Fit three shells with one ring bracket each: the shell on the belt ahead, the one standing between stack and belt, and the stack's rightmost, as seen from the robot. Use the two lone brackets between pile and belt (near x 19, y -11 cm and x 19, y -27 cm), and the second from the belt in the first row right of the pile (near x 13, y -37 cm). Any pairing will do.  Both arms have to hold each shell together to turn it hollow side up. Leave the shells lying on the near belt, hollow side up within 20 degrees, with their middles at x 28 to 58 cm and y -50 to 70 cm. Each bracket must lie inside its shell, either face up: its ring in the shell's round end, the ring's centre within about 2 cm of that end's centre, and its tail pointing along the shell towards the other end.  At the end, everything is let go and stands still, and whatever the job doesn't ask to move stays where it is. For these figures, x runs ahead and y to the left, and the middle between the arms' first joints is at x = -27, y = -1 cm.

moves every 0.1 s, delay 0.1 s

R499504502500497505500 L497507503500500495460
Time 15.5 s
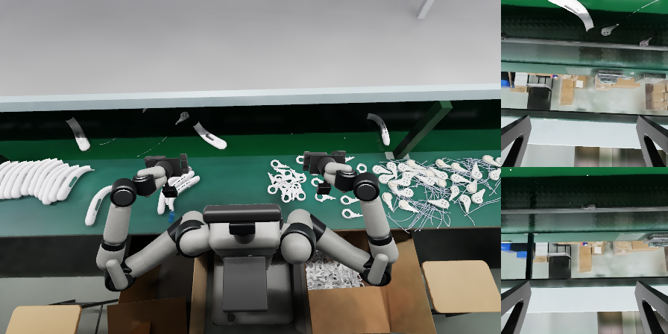C562 R556704372498561580400499499089e591720278 L428704371500560580400504497090e396721275

R499508504499495510500 L495514505500501490460
R499516508498492518500 L489525508500501483462
R497519510498490523500e493527507 L486529510500502479483e518538498
R496522511497489526500e492530510 L484534513499502476500e519540503
R492518512498488526500 L486531514500502475500
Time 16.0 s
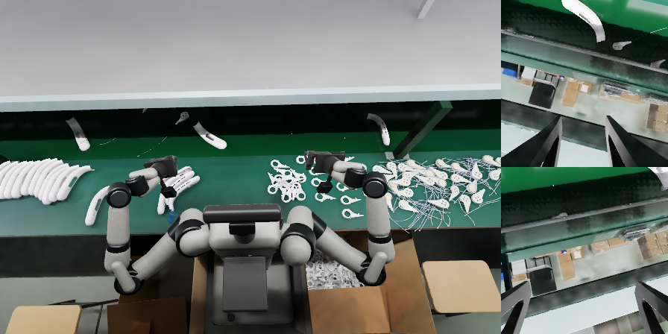C562 R554711376466558574407466484089e589727280 L422718376519559578405532498037e400731274

R490520513498488527500 L485532515499502475500
R491521514497489527500 L484533516497502475500
R487523515496490526500 L487533518496502475500
R484523516496490525500 L489532519495502476500
R478525517495491524500e497511512 L491532521494503476500
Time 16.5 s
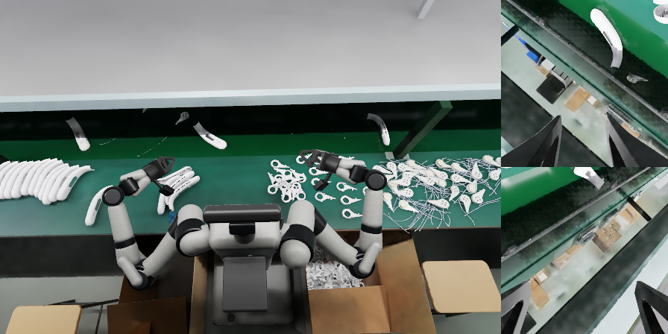C562 R547724383428538558438427472089e586738287 L415736385545550574428569497037e404740279

R475525519493492523500e499507513 L492531523493503477500
R467528521491494518500 L495531524490504478500
R463528522490494515500 L497529526489504479500
R457525522490495511500 L499527528487504481500
R455527524489497507500 L501525529486504482500
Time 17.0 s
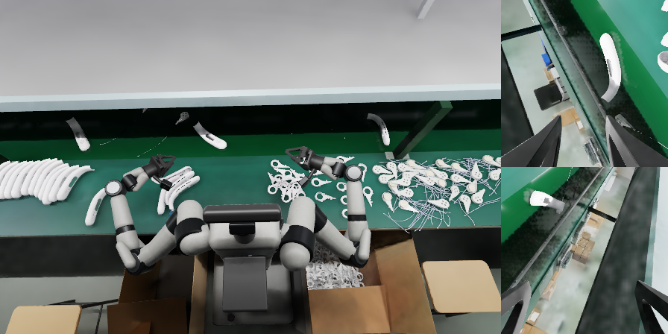C562 R530738392412520543469407481089e585742296 L413756397566541562460590482037e398737292

R452526522488496502500 L504518531485503484500e477465545
R452526522487495499500 L506514531484503486500e483463551
R452524522488494498500 L507510530481502491500
R452522522488493498500e483504544 L509505531480501493500
R452521521488491501500 L513500530478500496500
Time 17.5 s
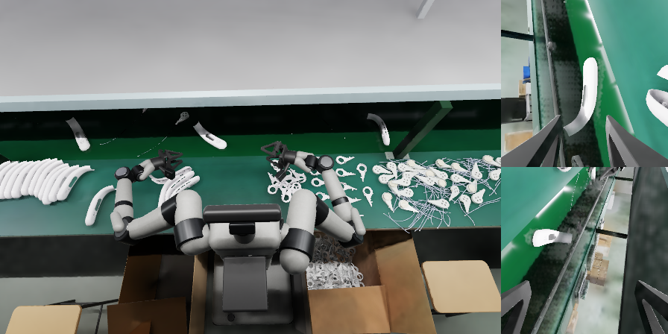C562 R505753402408527528472404502089e581741314 L417770409578545544480584450037e392723314

R452520519488489503500 L517497529477499498500
R456520517488488505500 L523497522475497502500
R459518515489487506500 L521496517474494505500
R470512511493490506500 L519496506474492508500
R477505507496492506500 L513496500474490511500
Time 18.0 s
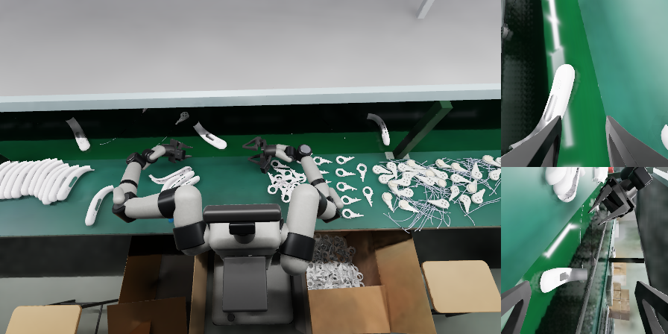C562 R486764409403523505478404518089e567742335 L427773417572564524484550415038e393709326

R488501502498495503500 L511495492476488513500
R494501502 L509495489477486514500e493471492
R497499499 L506495484479485516500e495473492
R497500498 L504497481480483516500
R497502497 L503498477482483516500
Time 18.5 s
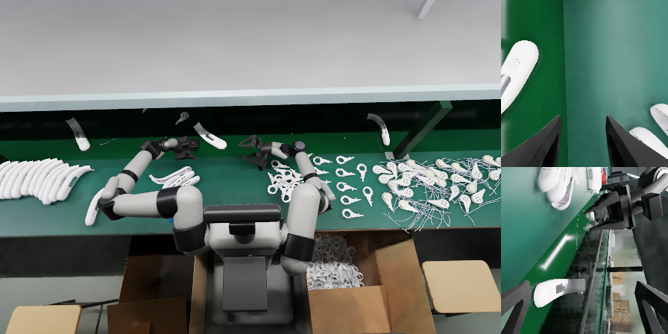C562 R484764410402520501480404518089e561741340 L431774410548587507502507400038e391695324

R498502498 L501497477484482516500
R499501499 L499498475486481516500
Re505495501 L499500473487481516500
Re506494502 L498503472488481516500
R502501501 L499505472490481516500
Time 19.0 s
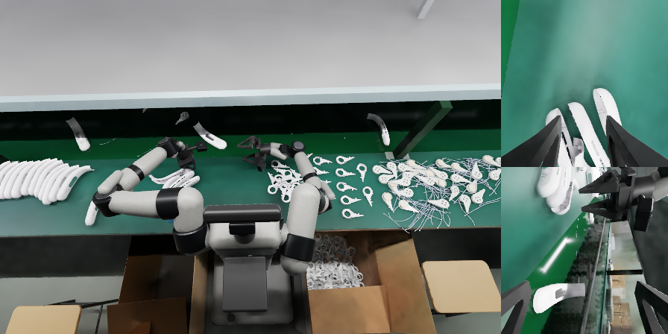C562 R482764409402520499481404518089e561740341 L428775395519598493539486409038e392689325

R503501502 L501507476493484513500e503512507
R501501501 L500510479495487510500e502516506
L501514489498493505500
L503516494
L504509500
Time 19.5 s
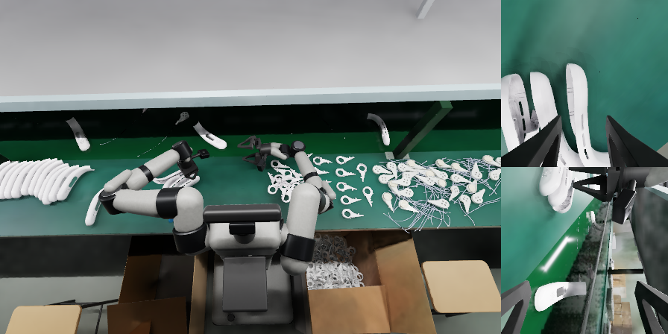C562 R483764409402520500480404518089e562739341 L428780386506599487557486419038e393693327

L502503501
L501500503
L501500503
L501500503
L502499503
L502499502
hold
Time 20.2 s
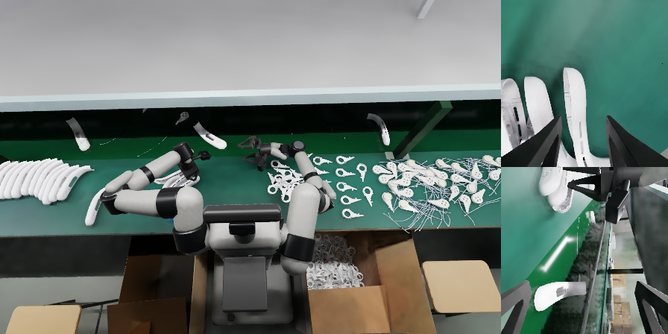C562 R483764409402520500480404518089e562739341 L428781386506599487557486419038e393695328

hold
hold
L499504502499499500494
L498509504498497499494
L499513502498498499500
L502515498
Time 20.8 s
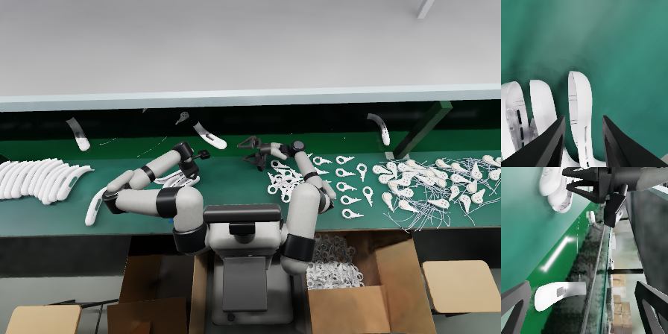C562 R483764409402520500480404518089e562739341 L427783388507599487559486420031e394696329

L503516495
L501516496
L499515497
L500514498
L500513498
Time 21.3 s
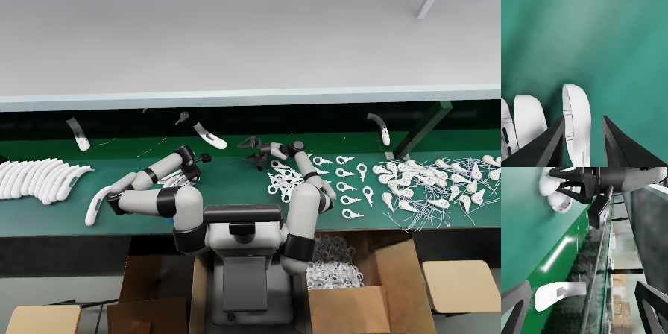C562 R483764409402520500480404518089e562739341 L429790386508599485559484421031e394701329

L500513499
L499512499
L499511499
L499507499
L499503500
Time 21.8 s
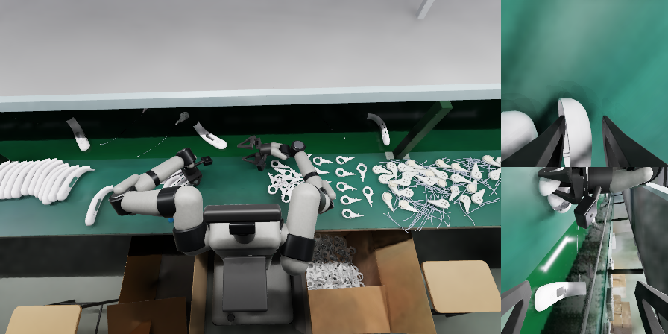C562 R483764409402520500480404518089e562739341 L429795386508599485558483421031e395703330

hold
hold
hold
hold
hold
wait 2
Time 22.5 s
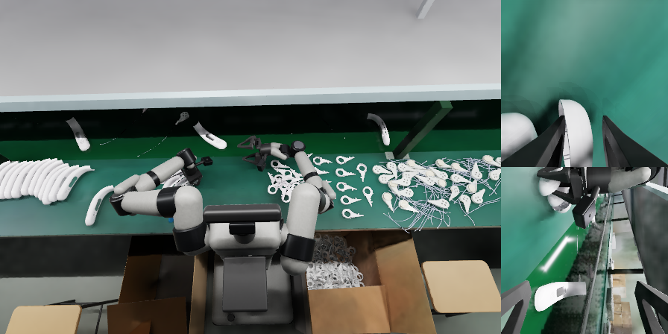C562 R483764409402520500480404518089e562739341 L429795386508599486558484420031e395704330

L500500500500500500469
L500500500500500500469
L500500500500500500483
L500500500500500500488
L500500500500500500489
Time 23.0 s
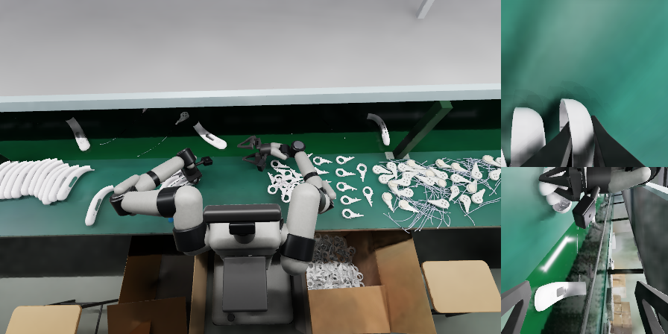C562 R483764409402520500480404518089e562739341 L429795386507599486558484420012e395704330

L500500499500500500489
L504493497
L508486494
L511466492
L509450493500501500490
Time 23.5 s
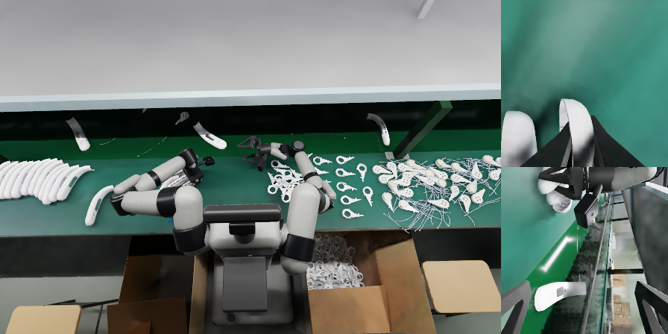C562 R483764409402520500480404518089e562739341 L433790384509598485557483420012e395700329

L509447494499511498490
L512454490497520496490
L513471487496527495490
L514481489496530494490
L514488492496531494490
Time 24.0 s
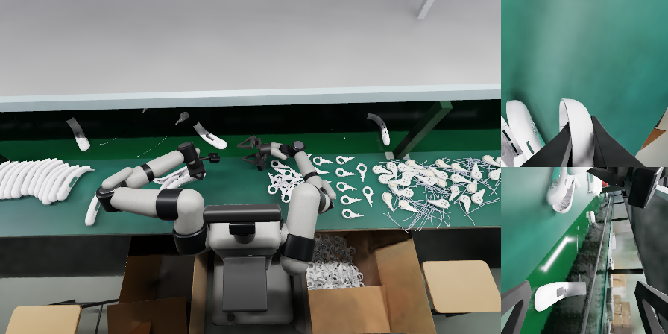C562 R483764409402520500480404518089e562739341 L441771380510597478524477406012e394686327

L514491492496532494490
L515493495497532495490
L515496496498532496490
L516497499499532496490
L520497499499532495490
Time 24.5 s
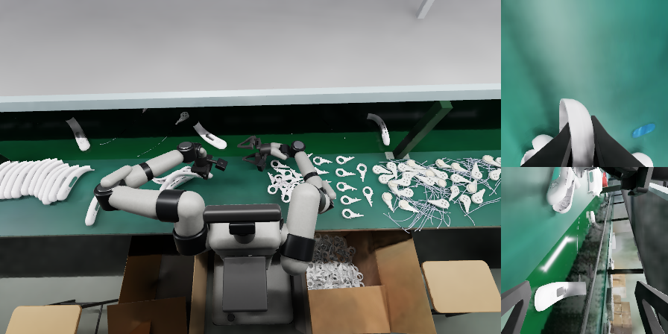C562 R483764409402520500480404518089e562739341 L448768379504596471466474409012e395684328

L519498502499532495490e505511511
L518498504500532496490
L519499505501532496490
L520500504500532495490
L519499507501532495490
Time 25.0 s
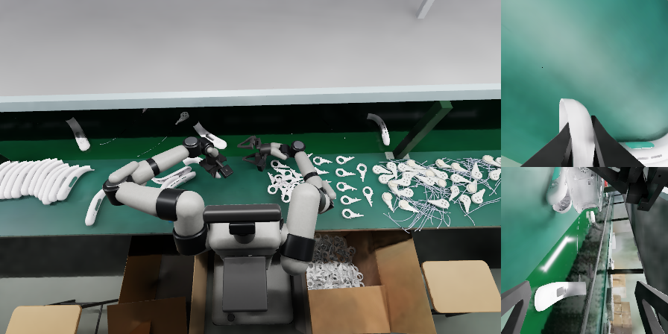C562 R483764409402520500480404518089e562739341 L458767381496596472420480443012e398689335

L519500508502532496490
L520501507502532496490e518504520
L520501508502531496490e520501521
L515498508502523497490
L513498506502517497490
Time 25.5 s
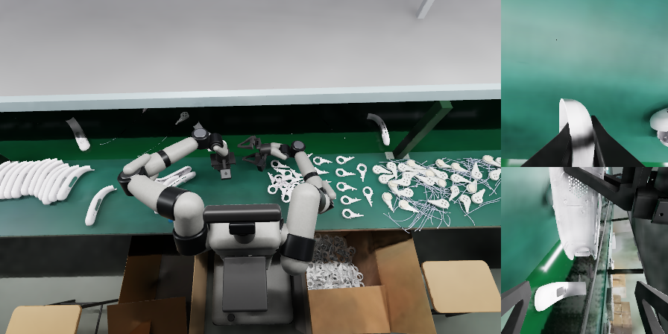C562 R483764409402520500480404518089e562739341 L466768385490597479401487490012e405692343

L506499503501509498490
L502500501e504493503
Le503492501
hold
hold
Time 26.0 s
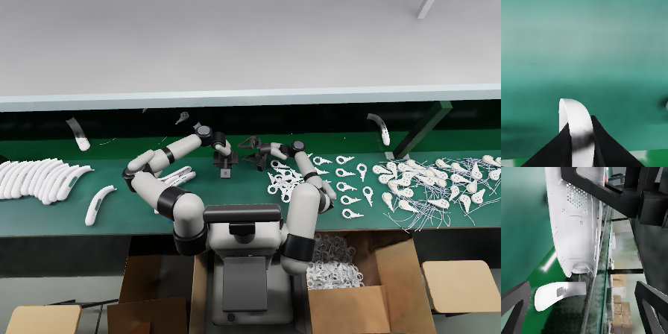C562 R483764409402520500480404518089e562740341 L467768387490598481401489497012e407692345

hold
hold
R491505501501503502489
R482510502501505503489
R467511500500503503494
R458509500
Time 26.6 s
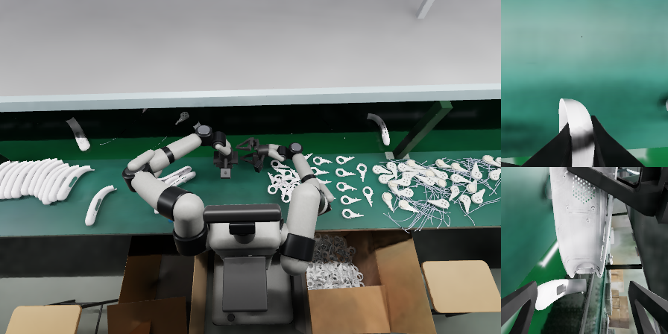C562 R477768410402520504481403518078e559743340 L467767387490598482401489497012e407691345

R463502501
R473500501
R488501501
R496501500
R498499500
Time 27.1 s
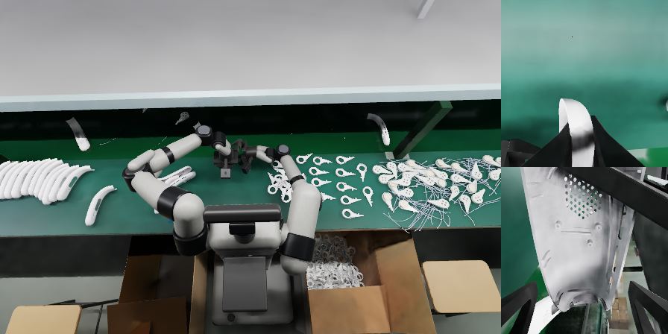C562 R467769410402519504482403517078e551745341 L467768387490598481401489498012e407691345

R498500500
R498500500
R498499500
hold
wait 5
R500500500500501500460
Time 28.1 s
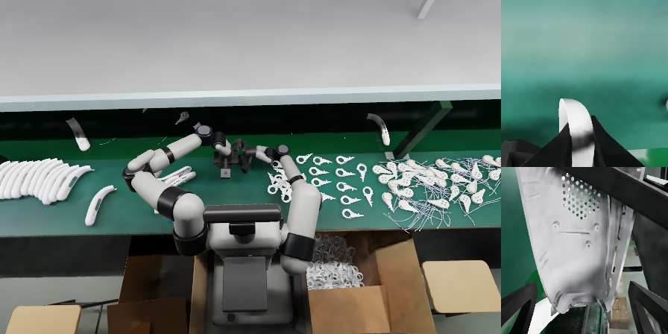C562 R466769411402518504483403518078e551746341 L467768387490598481401489498012e407691345

R500500500500501500460
R500501499500500500460
R500499499500500500460
R501499500500500500460
R500499500500500500460
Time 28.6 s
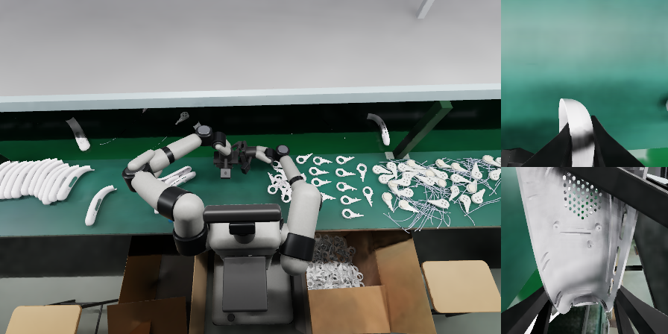C562 R466769411402518505483403518050e552745340 L467768387490598481401489498012e407691345

R505497499501500497490 L504498500501499496490
R510496498502500493490 L509497499502499492490
R517492496503499486490 L517495497504499485490
R523491495504498480490 L523492497505499480490e488499488
R527487496505499477490 L527490497506499477490e487502487
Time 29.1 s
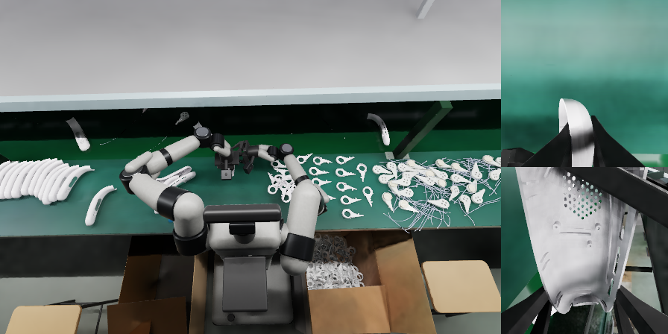C562 R473767409407536505465407514050e561741339 L474766385508599485400508496012e404692342

R530488496506499477490 L527490497506498477490
R530489495505499476490 L528491496506498477490
R530490495505499476490 L527492495505498477490
R530490495505499476490e523473499 L528491497506498476490
R531490496505499476490e519474500 L528491497506498476490
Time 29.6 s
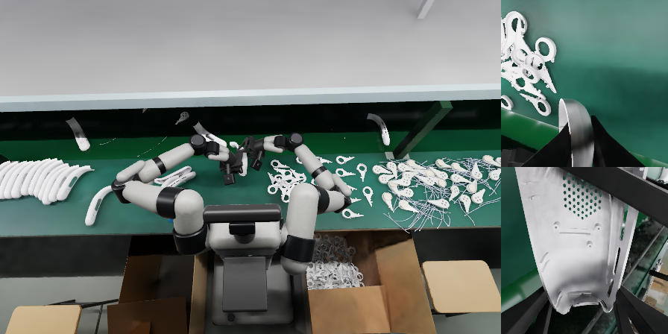C562 R486761407428569509431428504050e576727339 L488762383547588496412547498012e399697336

R530489495505499476490 L529491497506498477490e492528487
R531489495505499476490 L529490497506498476490e495532488
R531490495505499475490 L529490497506498476490
R530489495505499475490 L529491496505498476490
R530489496506499476490 L528490497505498477490
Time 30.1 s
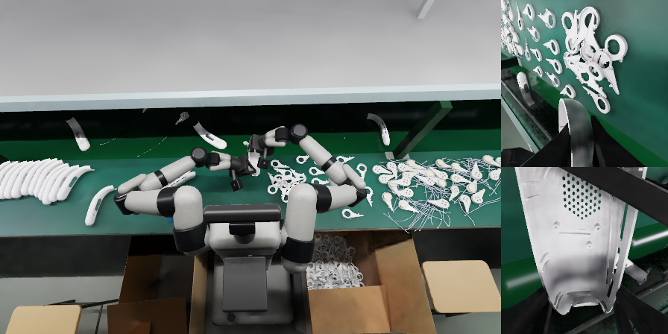C562 R500755404461591515408461497050e583713340 L503758381578562505438578502012e397709331

R531489497506499477490e507476500 L528489498506498478490
R525492498504500482490e505481500 L522491499504498483490
R519494499503500486490 L516494500503499487490e507526494
R512497500502500492490 L508497501502499493490e504516496
R507499501501501496490 L503498502501499497490
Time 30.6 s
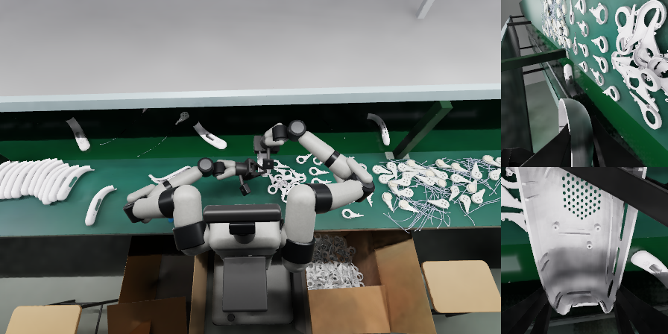C562 R509751403486597521401487494050e585704340 L513754380592539509461592507012e399720328

R504500501
R504501501 L499499502
R504501501 L499499502
R504501501 L499500502
R503501501 L499499502
R503501501 L499499502
R502501500 L500499502
R502501500 L500499502
R502501500 L500499502
R502501501
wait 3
L499500501501500500516
L499500501501500501516
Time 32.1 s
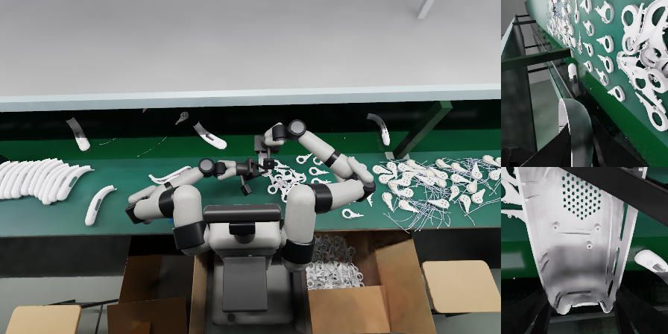C562 R509750403487597521401488494050e585703340 L514754380592538509462592507013e400722328

L500500501500500501514
R494497498 L501502496
R493497498 L500503496
R494498499 L500502497
R496498499 L501502497
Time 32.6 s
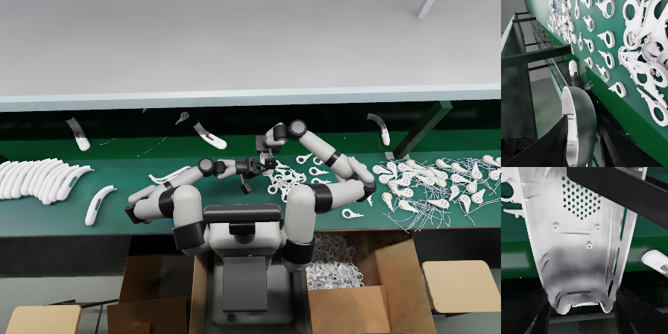C562 R511751404489597522401490495050e586703340 L513753381592538511461592508027e399721327

R496498499 L491497496
R497499499 L481493496
R498499500 L465491502500498502500
Re501490501 L456490510500495505500
R500506507501501500490e498494503 L459500522498490511500
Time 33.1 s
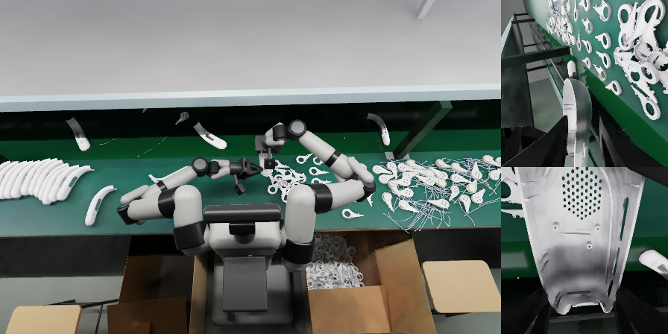C562 R509751403487597521401488494050e585704341 L503751381591541512458591506027e395714325

R504511517503504498490 L468509532497486515500
R507522532505508497490 L473515538497484517500
R502529538506509497490 L474514538496484517500
R502534544506511496490 L475515538496483517500
R501533546506512496490 L477515537496484517500
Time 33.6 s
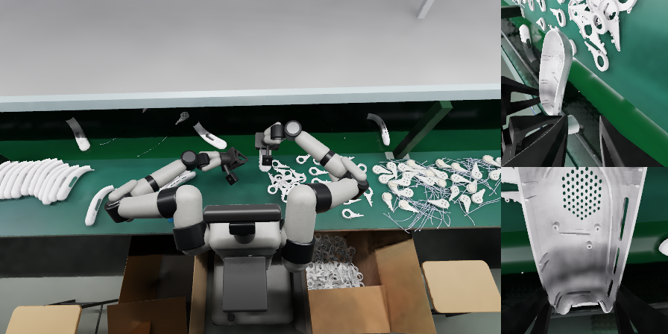C562 R512762418496595530400494506050e579709345 L488757397569566529435575486027e392705325

R500528547505514496490 L478515536496484517500
R500525547504515495490 L480513537496484516500e509512512
R501517549504517494490 L481513536496485515500e511517514
R501512548503519494490 L481514537496484515500
R501507547502520494490 L482515535496485515500
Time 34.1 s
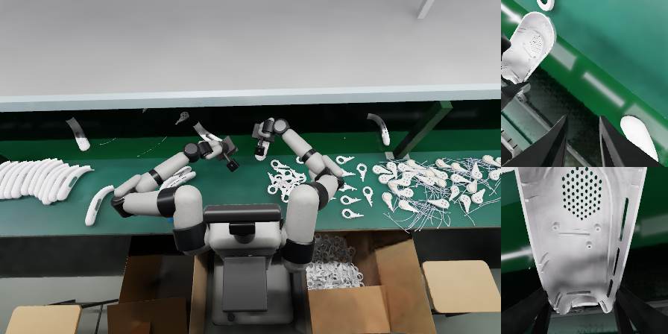C562 R514776441514593534406502534050e561718354 L475765414537585537424551460027e396708331

R502506545501520493490 L484511535498486515500
R502520533500513495490 L489508525498489511500
R500533523500507497490 L493506517498492508500
R501534513 L497502510500496504500
R500528506 L500500505e503506502
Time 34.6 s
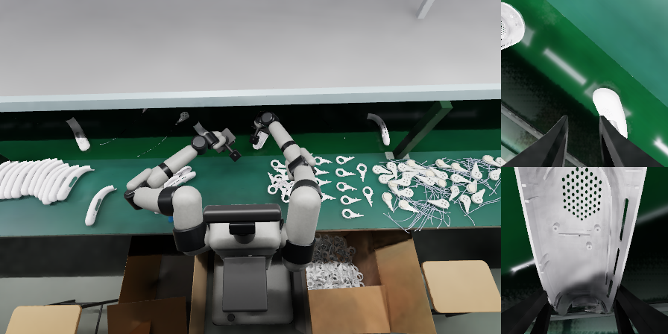C562 R518789455528592528417509554050e540715363 L469769425515591538424535445027e402712337

R498515505
R496508504e484497503
R497502503
R498501501 L501499502
R500502499 L500499502
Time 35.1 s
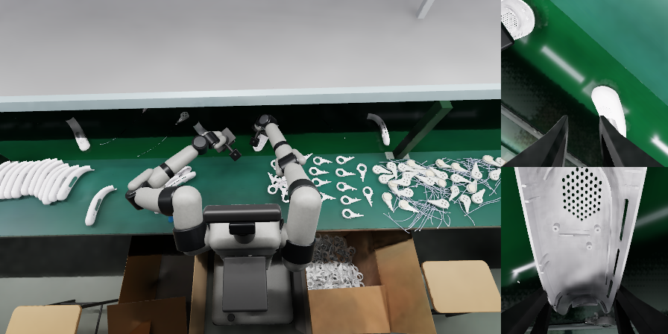C562 R517793457528591530416508554050e532714365 L469770425514591538424535445027e402713338

hold
hold
hold
hold
hold
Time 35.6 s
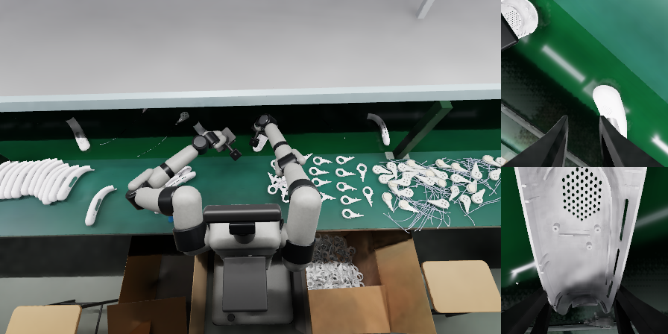C562 R517793457527591530416508554050e532714365 L469770426514591538424535445027e402713338

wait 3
R500500500500500500514 L500500500500500500540
R500500500500500500514 L500500500500500500540
R500500500500500500513 L500500500500500500532
L500500500500500500512
hold
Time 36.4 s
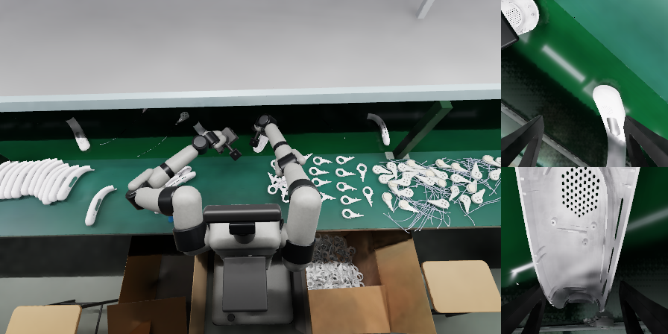C562 R517793457528591530416508554062e532714365 L469770426514591538424535445071e403713338

hold
hold
hold
R498495499 L497504505498498503500
R497491497 L494507511497495506500
R499477491500499500500 L488511522496490511500
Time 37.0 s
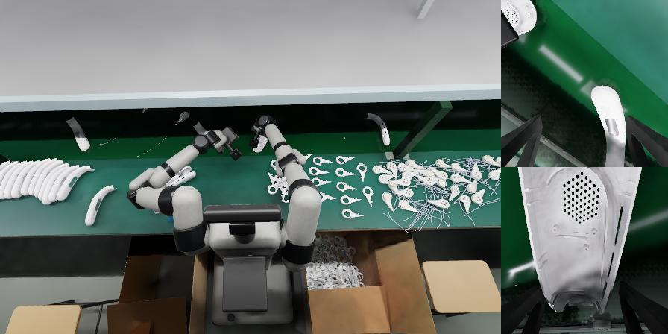C562 R514792456526592529415508552062e537714363 L468771427510593536425531442071e406714341

R504466485500499500500 L484512530496486515500
R523475473497492501500 L485515533496484518500
R541486466495486502500 L488515532495484518500
R555500459492483500500 L493522526495486515500
R554504460493483500500e553497473 L496529521496488512500
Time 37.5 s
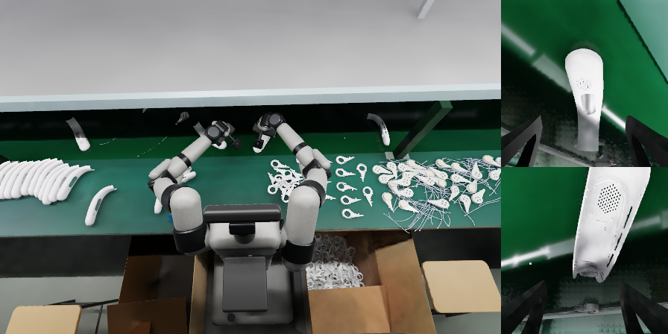C562 R523780444518594530406507533062e560715356 L457780443473593526439504421071e420717351

R546501463494482502500e545496473 L498531512498493506500
R541500464494482504500 L498528506
R544500465494483504500 L498518507
R546500466494483503500 L493515505
R546503467495482502500 L499508502
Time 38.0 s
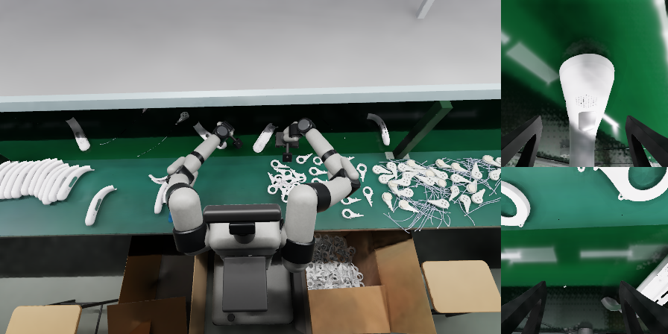C562 R543781425503597523400504499062e579711345 L453792446465591521445499417071e432719356

R543507467495482502500 L503503501
R532514476496487502500e512511483 L502500501
R520518484497492501500e505513490
R505518493498496501500
R499515499
